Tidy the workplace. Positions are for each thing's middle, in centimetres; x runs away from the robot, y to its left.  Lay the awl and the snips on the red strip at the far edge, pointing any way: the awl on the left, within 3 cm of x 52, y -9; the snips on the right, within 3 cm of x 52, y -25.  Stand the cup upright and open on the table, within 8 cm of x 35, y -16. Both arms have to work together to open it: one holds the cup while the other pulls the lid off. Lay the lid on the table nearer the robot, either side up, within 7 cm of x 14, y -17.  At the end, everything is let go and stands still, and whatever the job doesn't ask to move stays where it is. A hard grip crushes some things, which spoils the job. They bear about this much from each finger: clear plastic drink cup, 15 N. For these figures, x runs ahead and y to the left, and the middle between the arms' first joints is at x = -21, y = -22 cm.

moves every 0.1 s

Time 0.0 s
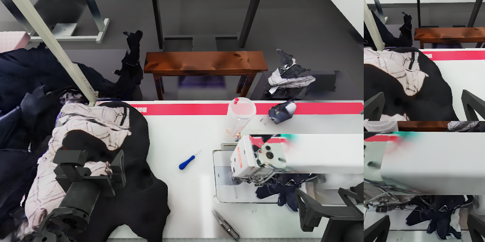C559 R572602266503562578600497499089e566584115 L448603288500538593600502499089e451591129

R500496500500498500500 L504501499499503500500
R499494498499497501500 L507501499499505501500
R500486498499494500500 L514503495498511502500
R499479498499491501500 L519505492497516502500
R500474498499489500500 L522505491496518503495
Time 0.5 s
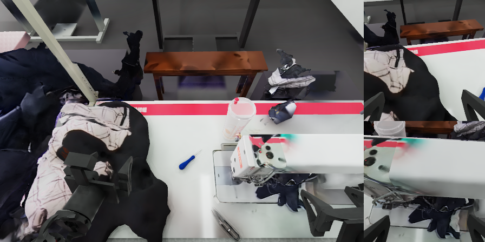C559 R572597265496563578600498507089e574583116 L455605285516542590598502482089e443589128

R501472499499489500500 L521506491496518504495
R499473498499489500500 L523504491497519504491
R499474499499489500500e585482513 L522505491497520504494
R500481498498491500500e584477513 L522505491496519504494
R501485498498492499500e574477513 L522506492496519503500
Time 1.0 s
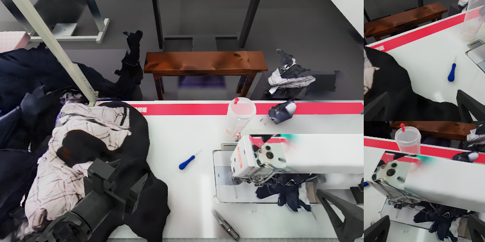C559 R572585265484563576598501520089e595580120 L468609278542549576587503450077e424586131

R501491498498494499500e557480510 L522504494497519503495
R500495497499496499500e540484506 L521504494497519503500
R501500498 L520505494497519504494
R501502498 L520505494497519504500
R500503498e517491502 L521505495497519504494
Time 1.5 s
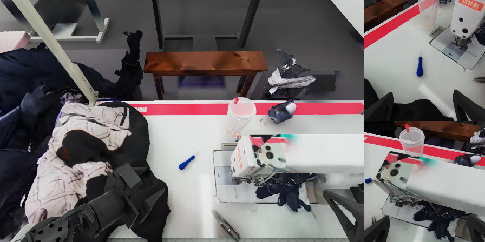C559 R572583265481563575597500524089e610575123 L481612272563556554565501424068e408584141

R499503498e522488503 L519505496497519504500
R499503498 L519505496498519504495
L518505497499518504500
Re520489505 L518508498500518505500
Re527485507 L518509498501519505500
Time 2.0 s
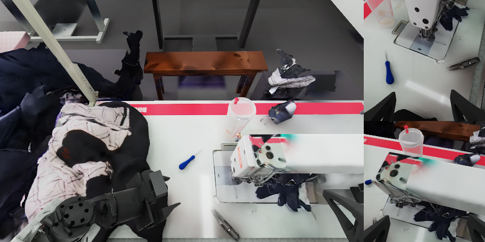C559 R572583265481564575597501524089e616572123 L493617266574562527536498407063e399582157

L517510499502519506500
L516510501503518506500
Re522486507 L517510501503518505495
Re530482510 L517510500503518505495
L517511500503518506494
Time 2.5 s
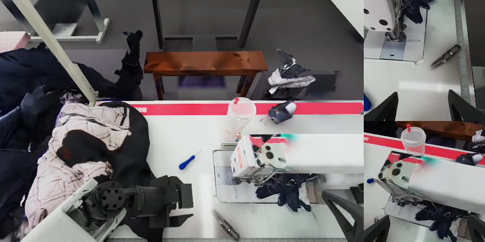C559 R572583264480564574597500526089e625566126 L503624260573568504503501400058e397583173

L517510500503519505500
Re521485509 L518510501503519505500
Re528480512 L518510503503518505500
L522509501503518504500
L523509500503518504500
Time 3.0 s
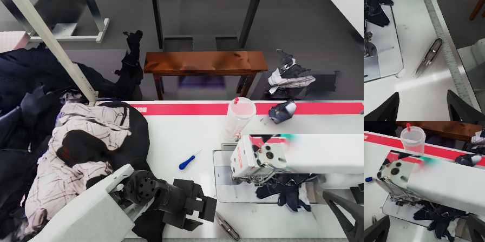C559 R572583264480564574597500526089e633561129 L512632256565574481470502405055e401584189

Re519486509 L522510500503518505495
Re525481512 L522509501503519505495
L521508502503518504494
L519507503503516503500
Re515488509 L514505504502511502500
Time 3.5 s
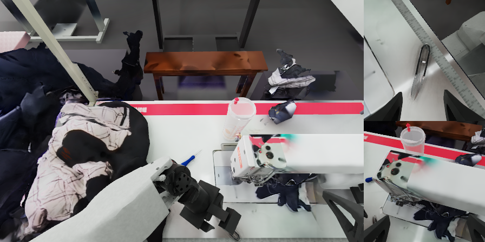C559 R572583265481564575597500525089e637557131 L522638252551579465443501418048e410586201

Re519484512 L511504503501509502500
L510504502501508502500
L508503503502508503500
L508501503502506502500
Re514488509 L508501503502506501500
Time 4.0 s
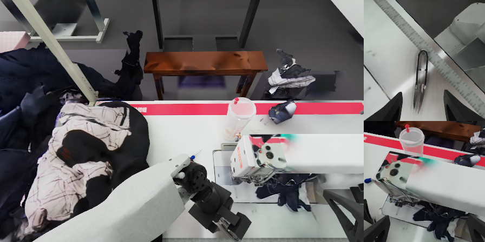C559 R572583265481563575597500524089e641554133 L526640250544580460433500426048e416587207

Re516486511 L504501504501504501500
L504502504501504501500
L505502503501504501500
L505501503501504501500
Re507493506 L503499503
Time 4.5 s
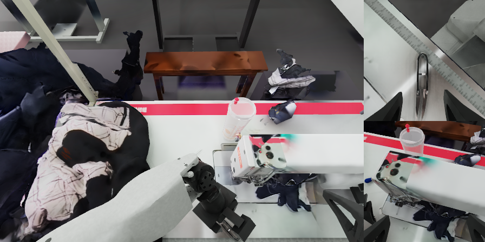C559 R572583265481564575597500525089e645551135 L528641249540581457428499430048e418587209

Re507493506 L501498505e499497508
L499499505e498496507
L500498506
L498499506
L499500504
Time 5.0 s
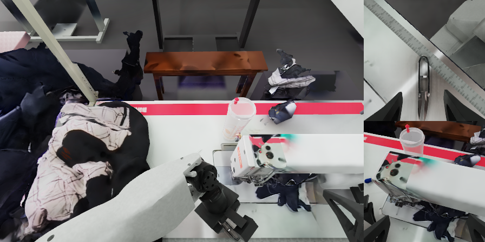C559 R572583265481564575597500525089e646550136 L529641249540581457428499431048e419587210

L499500502
hold
hold
hold
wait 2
L503509497
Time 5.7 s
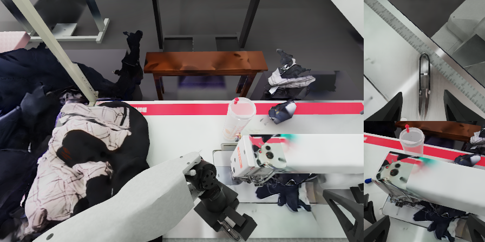C559 R572583265481564575597500525089e646550136 L528641250540581458428499431048e419587211

L505518495
L506528492
L509532488
L508525488
L505515492
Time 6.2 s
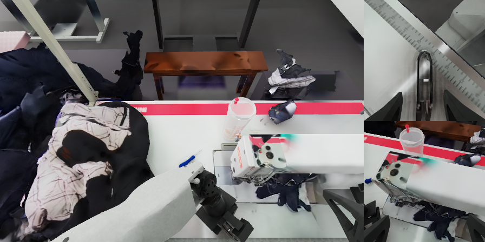C559 R572583265481564575597500525089e646550136 L530653248539582458428499431048e422588209

L502507497
L502504499
L502503499500500500495
L502503500501500500495
L502502500501500500490
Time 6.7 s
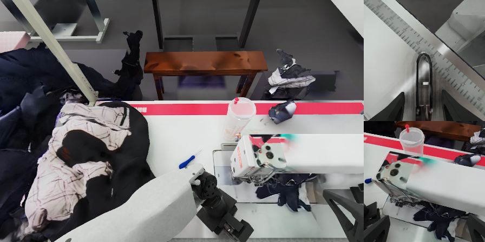C559 R572583265481564575597500525089e646550136 L530654248540581458428499431041e422589208

L500502500500500500490
L500502499500500500490
L499502499500500501490
L499501499500500501490
L499501498499500500490
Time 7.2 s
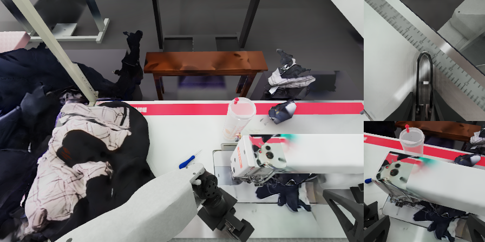C559 R572583265481564575597500525089e646550136 L531654248540582459428500431023e422589208

L500501498499500500490
L500501499500500500490
L500501499500500500495
L500500499500500500495
L500500499500500500495
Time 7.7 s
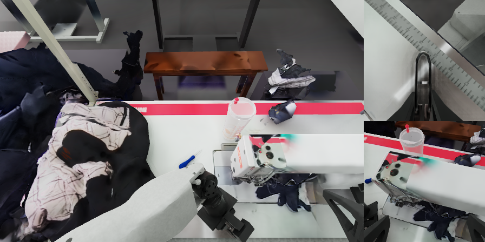C559 R572583265481564575597500525089e646550136 L531654248540582459428500431019e422589208

L500501499500500500505
L498495499
L496489499
L490481498
L488473500
L490475501
L492480504
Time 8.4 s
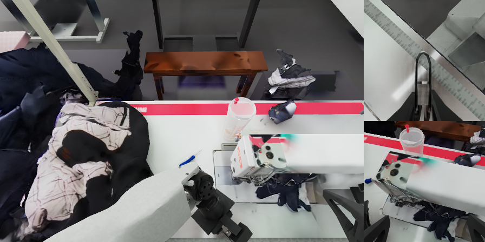C559 R572583265481564575597500525089e646550136 L527647246539582458427499431019e417587208

L496488503
L500493502
L501496502
L501496503
L501496503
L502496503
L501497502
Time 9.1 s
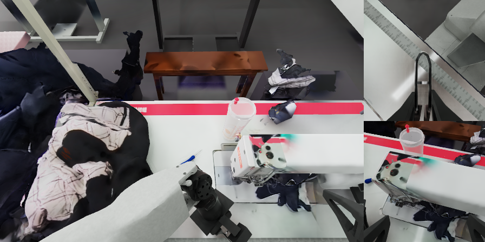C559 R572583265481564575597500525089e646550136 L526645246539582457427499431019e416587208

L501498502
L500498502
hold
hold
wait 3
L499499506500498500500
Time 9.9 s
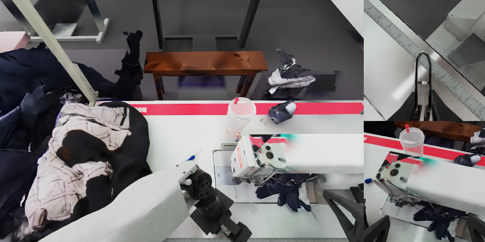C559 R572583265481564575597500525089e646550136 L526644246540582458428499431019e416587208

L498499512500495500500
L494498525500489500500
L492498534500485500500
L492500526500489501500
L492501524499489501500
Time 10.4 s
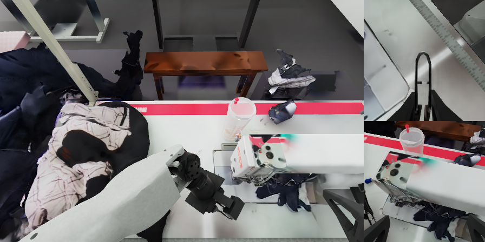C559 R572583265481564575597500525089e646550136 L523642259546582466440501420019e415586209

L494499528499487500500
L494500527499488500500
L493500529500487500500
L495498531500486500500
L497498526500488500500
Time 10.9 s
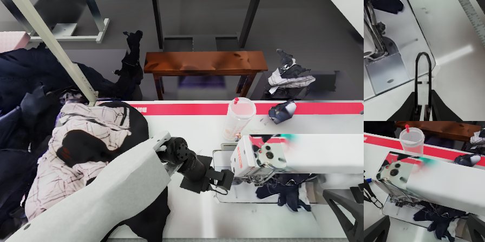C559 R572583265481564575597500525089e646550136 L519640275553582478462500408019e415586209

L496498528499488500500
L495498530499486500500
L496499527500488500500
L496499528500488500500
L496499531499486500500
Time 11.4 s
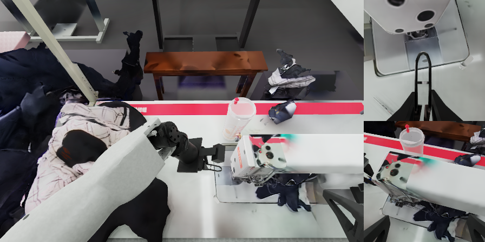C559 R572583265481564575597500525089e646550136 L516639290556582490483499401019e418586211

L497500527499488499500
L500500529500488499500
L500501533500486500500
L502502529500487500500
L505502529500488499500
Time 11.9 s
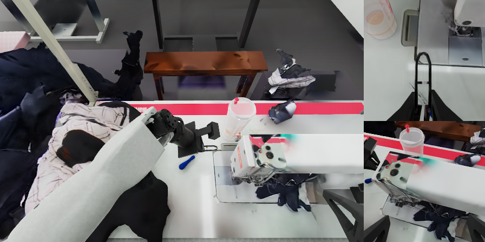C559 R572583265481564575597500525089e646550136 L515639305557582503506500400019e424588213

L506505532499486499500
L506505529499488500500
L508504529500488500500
L506504533500486500500
L507504530500488499500
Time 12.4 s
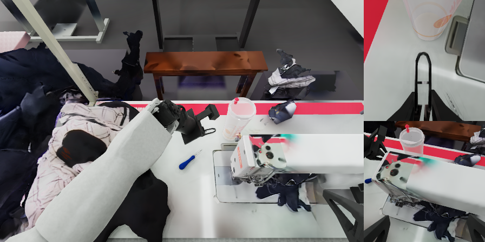C559 R572583265481564575597500525089e646550136 L516641321554582517529500404019e435589217

L508504529500488499500
L507505533500486499500
L507505528499488499500
L509504528499488499500
L507505533499486500500
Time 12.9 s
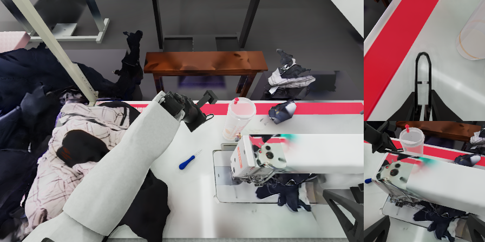C559 R572583265481564575597500525089e646550136 L516644337549582529551500414019e447588222

L508503530500488500500
L510505526500490499500
L508508525500491499500e531493513
L506510522499492499500
L507512515499496500500
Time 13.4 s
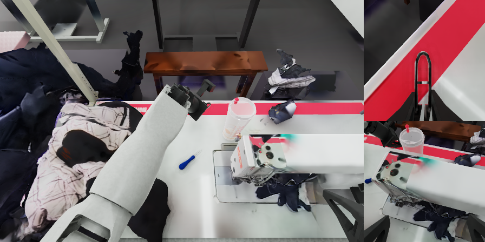C559 R572583265481564575597500525089e646550136 L517647350543583537565500424019e459585228

L506512510
L504511508
L502509506500499500500
L502508505
L504506504
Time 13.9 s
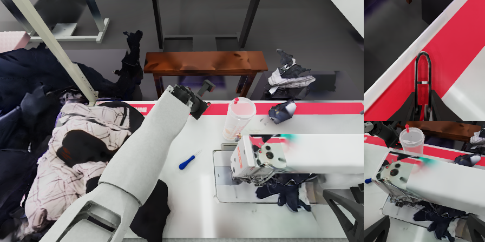C559 R572583265481564575597500525089e646550136 L517652353542583537566500425019e463582232

L504505503
L503505504
L502506504
L502505502
L502503501e497498503
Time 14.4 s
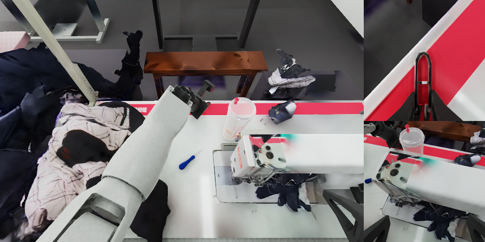C559 R572583265481564575597500525089e646550136 L518654355543582537567499425019e465580234

L502503499e496499502
hold
hold
L498502500
hold
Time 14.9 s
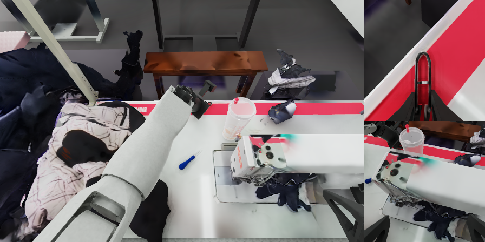C559 R572583265481564575597500525089e646550136 L519654355543582537566499425019e464580235

hold
hold
L500501499500500500526
L500501500500500500526
L499501500500500500518
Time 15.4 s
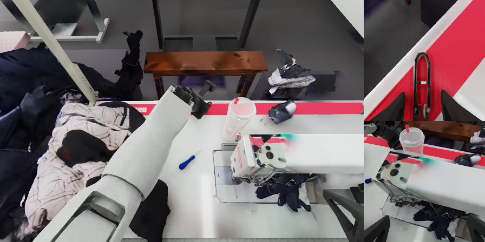C559 R572583265481564575597500525089e646550136 L519654355543582537566499425042e464580235

hold
hold
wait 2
L498493498
L496486497
L491474490
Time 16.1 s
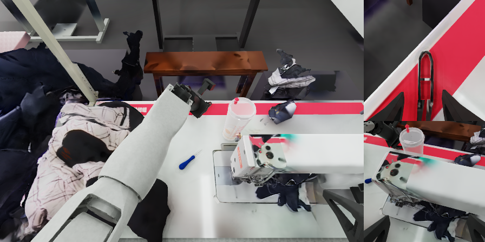C559 R572583265481564575597500525089e646550136 L517650355543582538567500425044e462581233

L490467482
L489473472
L487484466
L490492466
L490496464
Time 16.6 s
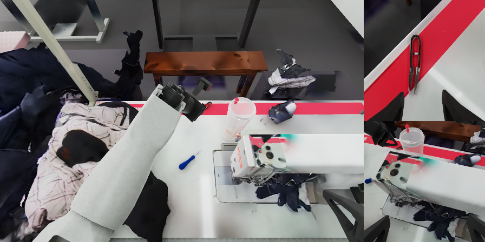C559 R572583265481564575597500525089e646550136 L512639343543582538567500425044e450589221

L491493464
L492491464
L491494463
L490495461
L490496463
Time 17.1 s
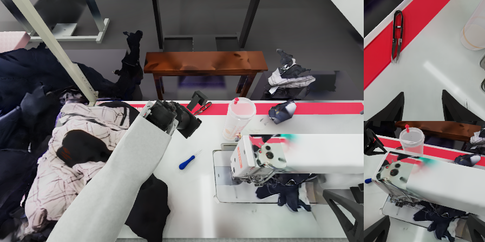C559 R572583265481564575597500525089e646550136 L507636326543582538566500425044e441594206

L490500463e490509464
L490503462e492509463
L492505463500501499500
L494507461
L491508461
